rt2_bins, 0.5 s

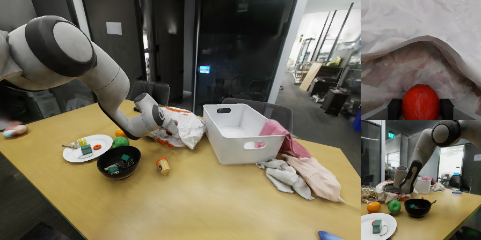R 755 17 46, 50 -24 -83, -43 -90 0, 43. Camera 102 -313 477, 83 33 -45, 37 -93 0

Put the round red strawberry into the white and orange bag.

0 128 128 128 129 128 128 56
